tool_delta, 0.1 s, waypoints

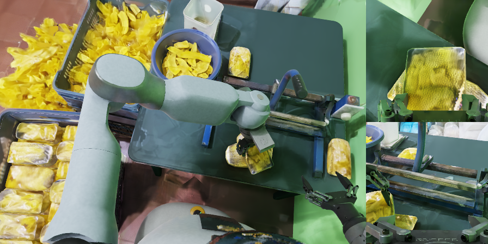R 405 812 119, -12 58 80, 99 3 12, 103. L 252 936 217, 26 95 -15, -90 18 -39, 72. Camera 1027, 0 94 33, 100 0 0

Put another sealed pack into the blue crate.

L486554369513501485480
